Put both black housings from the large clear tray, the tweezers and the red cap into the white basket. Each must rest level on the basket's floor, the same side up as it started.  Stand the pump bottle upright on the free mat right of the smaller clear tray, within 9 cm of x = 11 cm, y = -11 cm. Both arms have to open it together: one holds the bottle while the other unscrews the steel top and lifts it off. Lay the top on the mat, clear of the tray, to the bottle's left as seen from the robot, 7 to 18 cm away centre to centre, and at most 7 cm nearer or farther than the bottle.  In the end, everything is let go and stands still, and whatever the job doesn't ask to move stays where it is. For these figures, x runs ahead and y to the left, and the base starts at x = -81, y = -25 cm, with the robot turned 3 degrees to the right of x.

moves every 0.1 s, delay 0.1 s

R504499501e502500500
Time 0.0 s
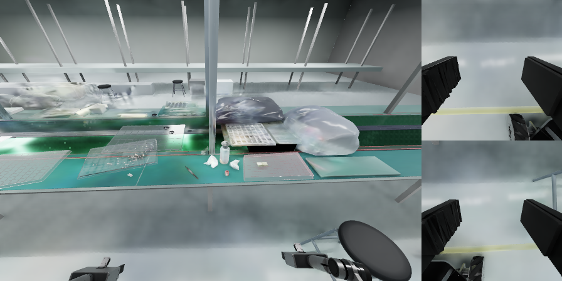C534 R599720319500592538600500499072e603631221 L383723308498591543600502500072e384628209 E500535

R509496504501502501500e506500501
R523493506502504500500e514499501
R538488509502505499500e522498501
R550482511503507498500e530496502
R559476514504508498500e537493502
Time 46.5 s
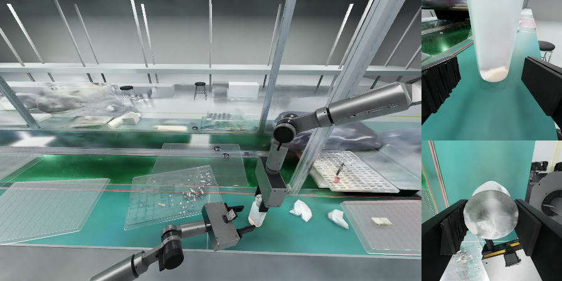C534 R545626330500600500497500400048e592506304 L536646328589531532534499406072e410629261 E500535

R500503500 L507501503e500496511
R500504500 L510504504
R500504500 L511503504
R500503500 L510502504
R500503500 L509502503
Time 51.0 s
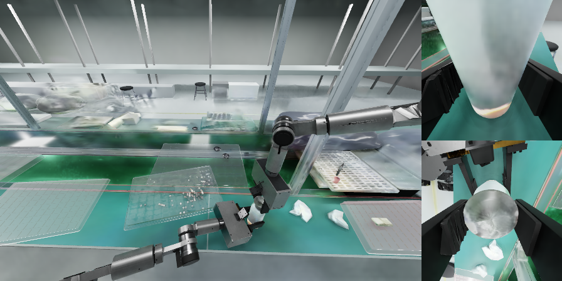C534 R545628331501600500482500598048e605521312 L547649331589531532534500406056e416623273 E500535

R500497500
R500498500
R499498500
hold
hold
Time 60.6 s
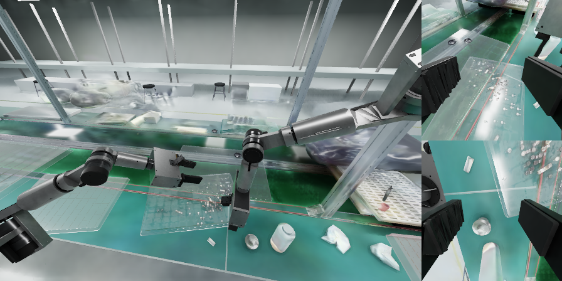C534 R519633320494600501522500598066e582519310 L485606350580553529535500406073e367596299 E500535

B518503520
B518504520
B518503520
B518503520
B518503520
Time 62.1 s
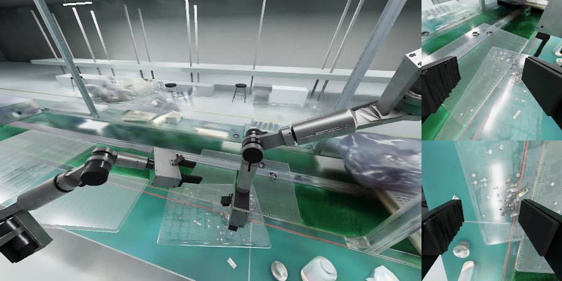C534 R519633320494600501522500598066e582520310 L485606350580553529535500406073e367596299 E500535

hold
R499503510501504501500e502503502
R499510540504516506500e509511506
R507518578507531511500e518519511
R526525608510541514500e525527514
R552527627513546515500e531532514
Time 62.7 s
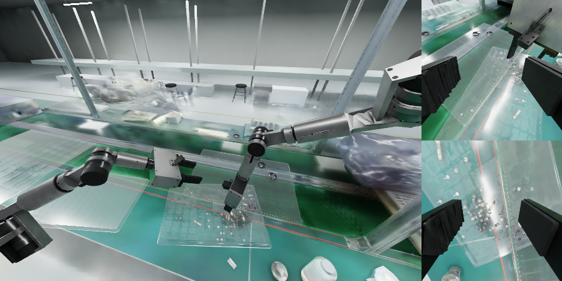C534 R520638346484598513553497584066e588526313 L485606350580553529535500406073e367596299 E500535

R580524630516547513500e533534511
R599517619518543511500e532532508
R604510598518535509500e529528504
R589503569514525505500e523521502
R557501537508514502500e514513501
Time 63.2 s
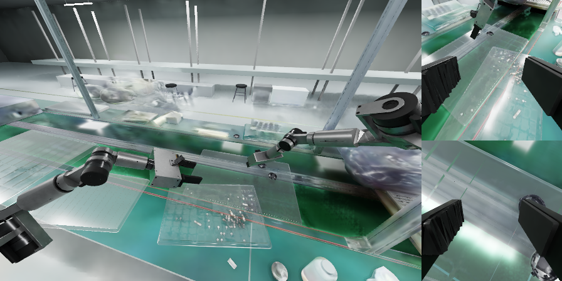C534 R565646408489582556598499521067e603541318 L485606350580553529535500406073e367596299 E500535

R522501512503505501500e506504500
R504501501
hold
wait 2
R500506501
R499512501
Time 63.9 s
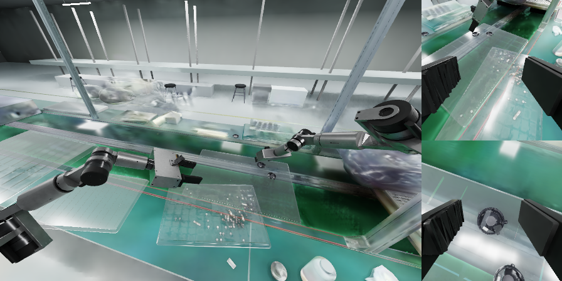C534 R575647415493579561599500512067e606544318 L485606350580553529535500406073e367596299 E500535

R499514501
R499514501
R500515501
R500515501500499500500
R499511500
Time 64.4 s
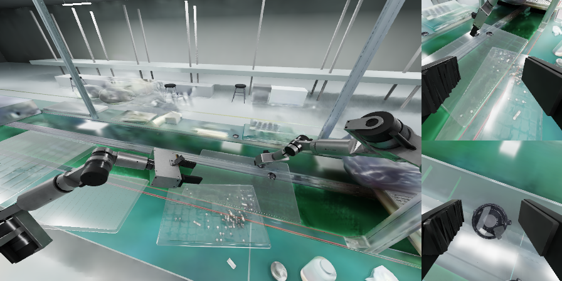C534 R575654416493579561599499513067e605550319 L485606350580553529535500406073e367596299 E500535

R500505500500500500495
R500501500500500500495
R500500500500500500491
R500500500500500500495
R500500500500500500491
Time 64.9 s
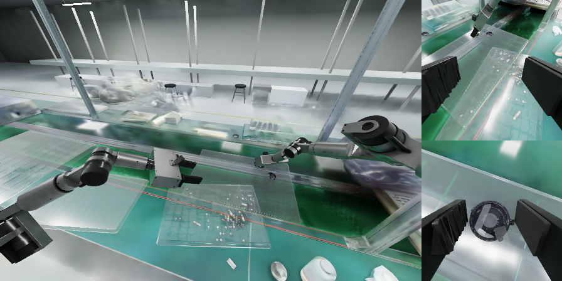C534 R575656416492579561599499513057e605553319 L485606350580553529535500406073e367596299 E500535

R500500500500500500495
R500500500500500500491
R500500500500500500495
R500500500500500500491
R500500500500500500495
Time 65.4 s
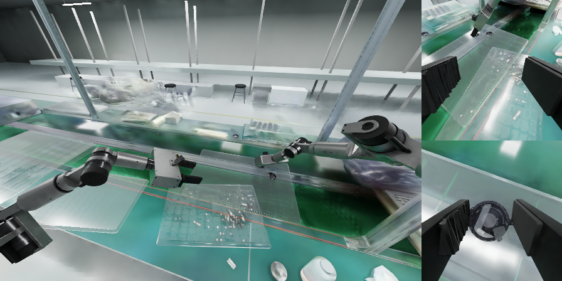C534 R575656416492579561599499513049e605553319 L485606350580553529535500406073e367596299 E500535

R500500500500500500491
R500500500500500500495
R500500500500500500495
R500492500500500500495
R499484500500500500505
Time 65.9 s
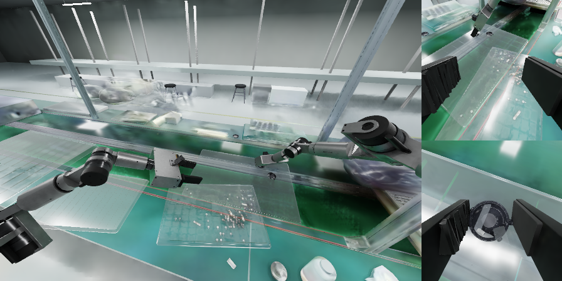C534 R575656416492579561599499514049e605551319 L485606350580553529535500406073e367596299 E500535

R501474496500504500500
R503466492500507500500
R505461483499508500500
R507458475499510500500
R509460470499510500500
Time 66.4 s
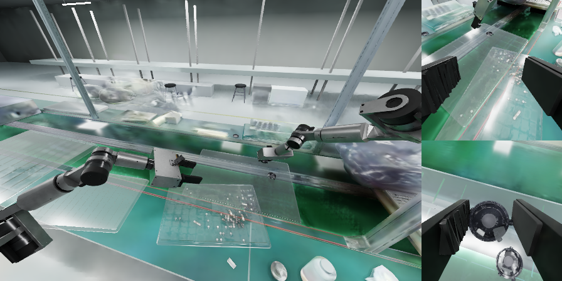C534 R577640409499580560600500501049e604533316 L485606350580553529535500406073e367596299 E500535

R509463466499510500500
R510466465499510500500
R510467464499509500500
R511468462499510500500
R511470462499510500500
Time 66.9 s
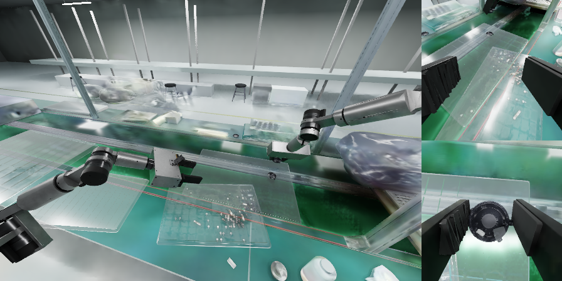C534 R583622389511582556598500481049e602509306 L485606350580553529535500406073e367596299 E500535

R510470462499510500500
R511471462499510501500
R509474466499509501500
R508477469499508500500
R504487484500504500500
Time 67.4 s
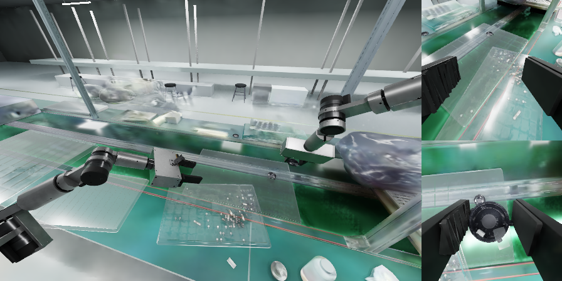C534 R589608369521584551593500463049e604493294 L485606350580553529535500406073e367596299 E500535

R501496498
hold
hold
R510500489498505501500e507497495
R533499458493516505500e522488482
R551499420488528509500e539481465
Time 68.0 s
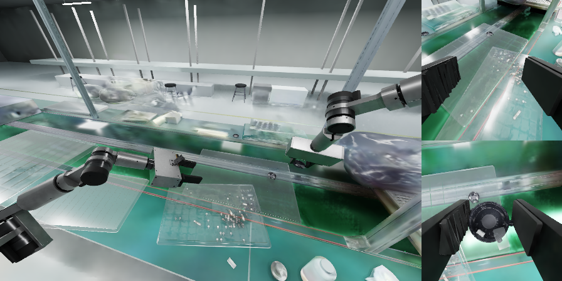C534 R594606361524585546589500454049e607489288 L485606350580553529535500406073e367596299 E500535

R551502392484536511500e549483455
R536505380481536512500e552489452
R517506395483528512500e544496458
R505504432489517508500e528500473
R500500475496506503500e511501490
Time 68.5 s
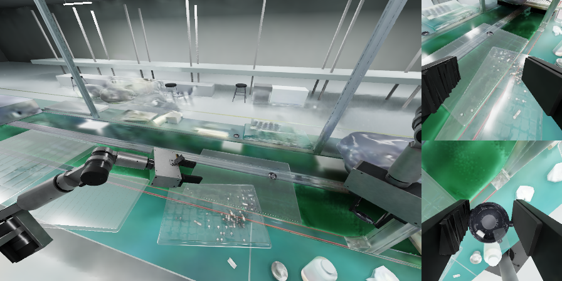C534 R614608306522598503550492414049e628483268 L485606350580553529535500406073e366596299 E500535

R499500497
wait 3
B497501495
B493501489
B489502484
B486502483
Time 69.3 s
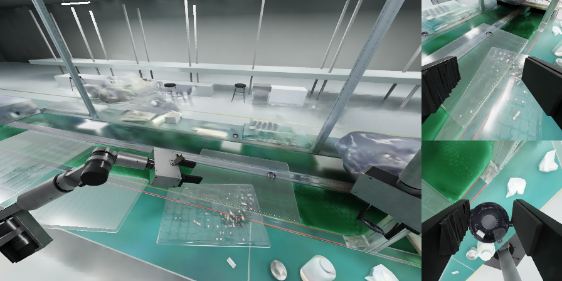C534 R614608303520598500547490412049e631483266 L485606350580553529535500406073e367596299 E500535

B485502481
B485502480
B485502480
B485501480
B485501480
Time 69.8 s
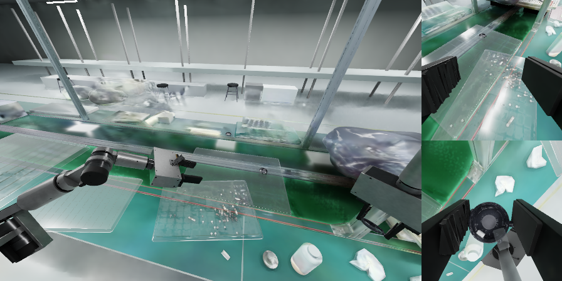C534 R614608303520598500547490412049e631483266 L485606350580553529535500406073e367596299 E500535

B485501480
B485502480
B485502480
B485502481
B485502480
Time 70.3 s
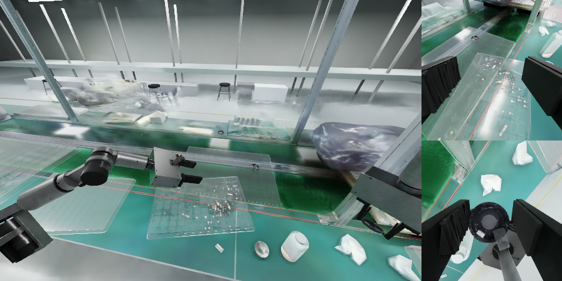C534 R614608303520598500547490412049e631483266 L485606350580553529535500406073e367596299 E500535

B485501480
B485501480
B485501480
B485502480
B485502481
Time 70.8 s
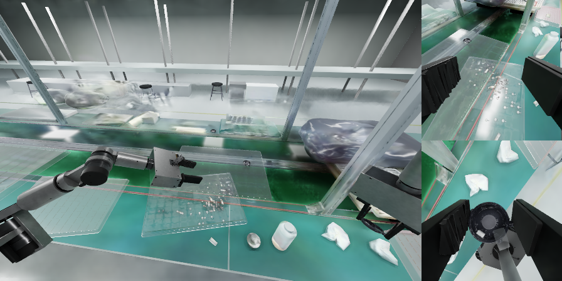C534 R614608303520598500547490412049e631483266 L485606350580553529535500406073e367596299 E500535

B485502480
B485502481
B485502480
B485502480
B485502480
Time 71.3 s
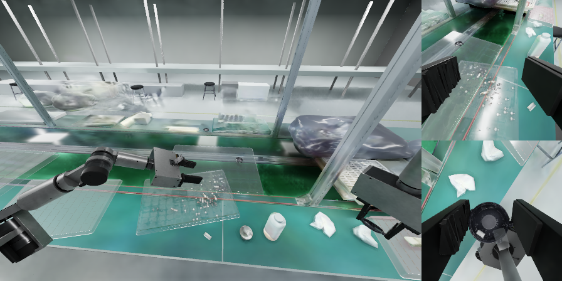C534 R614608303520598500547490412049e631483266 L485606350580553529535500406073e367596299 E500535

B485502480
B489501486
B493501491
hold
hold
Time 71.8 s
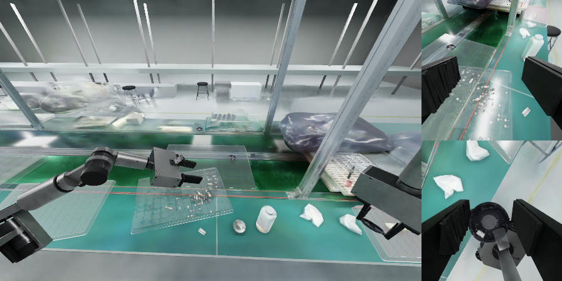C534 R614608303520598500547490412049e631483266 L485606350580553529535500406073e366596299 E500535

hold
hold
hold
R504502509501501499500e499501505
R518510533506501497500e497505515
R537519560512500495500e494509527
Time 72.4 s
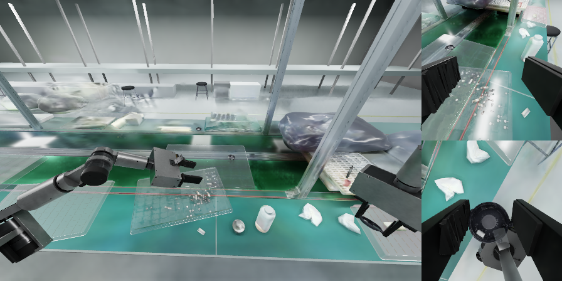C534 R615609307521598503547492412049e631484269 L485606350580553529535500406073e367596299 E500535

R557524576515498491500e492514536
R574524581515495487500e491520542
R583523574513491484500e491525543
R584519562510488483500e492527540
R574513548505487485500e494526533
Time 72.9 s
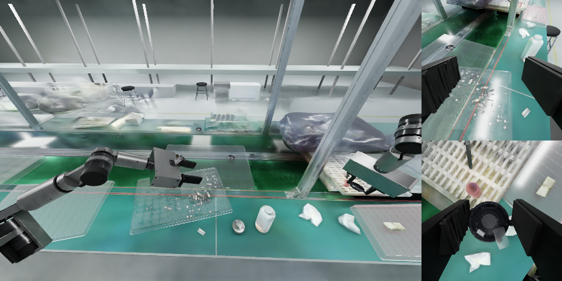C534 R650620349538586533557506418049e627493287 L485606350580553529535500406073e367596299 E500535

R557509531502488487500e496522524
R534505515501493492500e498514514
R512503504499498497500e499505505
R502501501
hold
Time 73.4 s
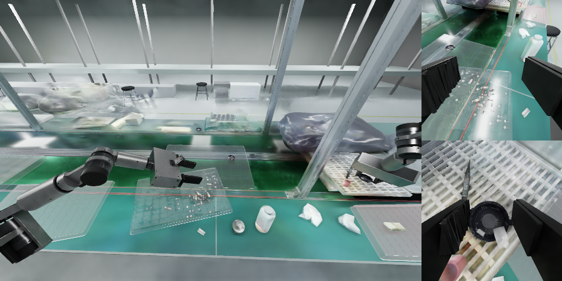C534 R670623361545579542569499427049e625502297 L485606350580553529535500406073e367596299 E500535

hold
hold
R500506500
R500512499
R500514499500499500500
R500514499
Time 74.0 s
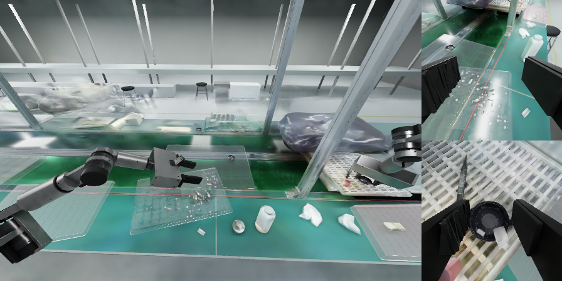C534 R671627361546578542569499427049e625504299 L485606350580553529535500406073e367596299 E500535

R500512499
R500506499500500500516
R500502499500500500516
hold
hold
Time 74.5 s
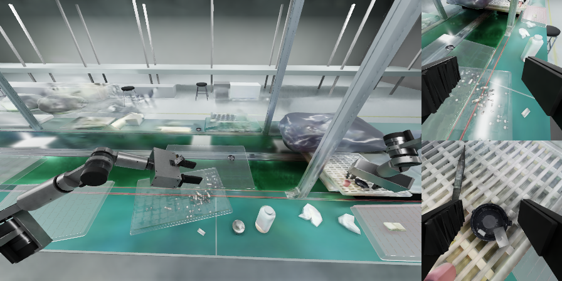C534 R671630361545578543569499428065e625506300 L485606350580553529535500406073e367596299 E500535

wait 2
R500492500
R500484500
R496477495500503501500
R492473489500507501500
R487472482500509501500
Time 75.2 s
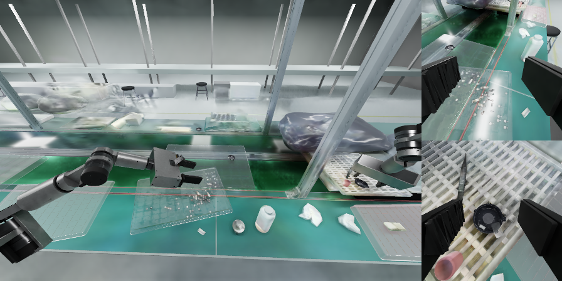C534 R670624359546579540566500425065e623501296 L485606350580553529535500406073e367596299 E500535

R482472475500509502500
R480473473500509502500
R479474473499510501500
R481478476499509501500
R483481478500507501500
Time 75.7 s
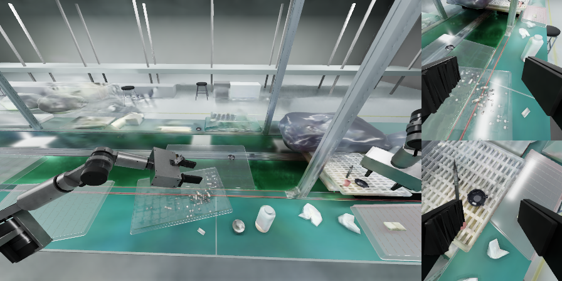C534 R661609344551581529551499414065e619488285 L485606350580553529535500406073e367596299 E500535

R491490488500504500500
R497497499
hold
hold
hold
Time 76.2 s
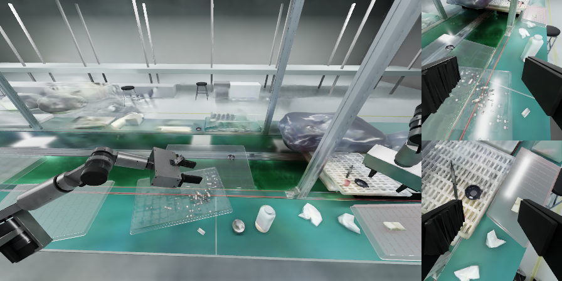C534 R657606340552581527547499412065e615485282 L485606350580553529535500406073e367596299 E500535

R489508497497498502500e498502503
R458529488490493505500e489508515
R425551474481489509500e478516528
R406562456475487512500e471524536
R405560443473487513500e470527535
R420547442476489512500e475527529
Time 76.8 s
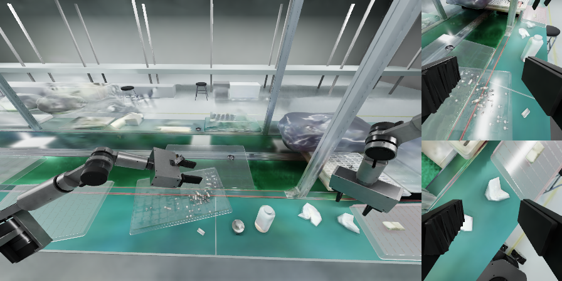C534 R623628325535593507562482424065e607492293 L485606350580553529535500406073e367596299 E500535

R451527459485494508500e484518518
R482510484494498502500e494508507
R497502498
hold
hold
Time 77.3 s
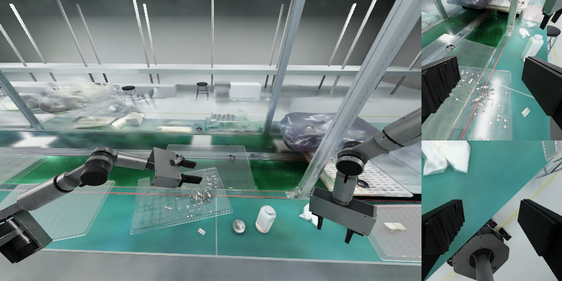C534 R605638311527596491570474434065e601499301 L485606350580553529535500406073e366596299 E500535

hold
B505500506
B510499512
B514499517
B518498519
B518498520
B519498520
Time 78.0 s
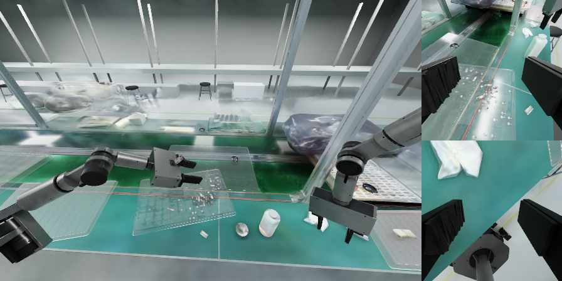C534 R605638311527596491570474434065e601499300 L485606350580553529535500406073e367596299 E500535

B519498520
B519498520
B519498521
B518498521
B518498521
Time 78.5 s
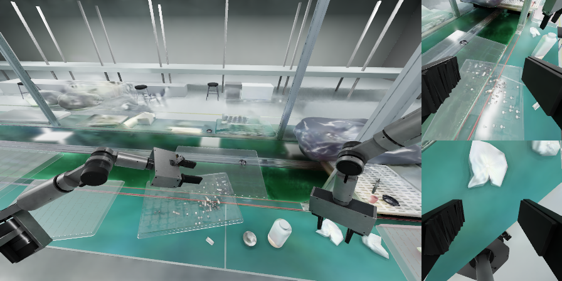C534 R605638311527596491570474434065e601499300 L485606350580553529535500406073e367596299 E500535

B518498520
B518499520
B519499520
B514500515
B509500509
